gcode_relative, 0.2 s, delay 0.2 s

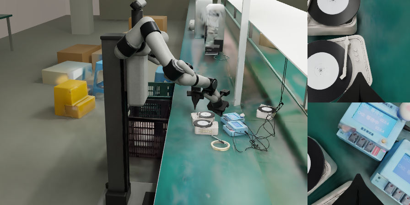R 490 9 82, 27 45 -85, 85 -52 0, 0. L 344 99 83, -1 -59 -81, -100 1 0, 0. Base. Camera 374 -1905 840, -13 93 -34, 99 13 0

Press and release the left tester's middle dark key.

T1 G91 G1 X7.5 Y5.5 Z-3.7 A-0.6 B0.1 C-0.1 S0.0
T2 G91 G1 X3.2 Y1.5 Z1.7 A0.3 B-0.6 C0.0 S0.0
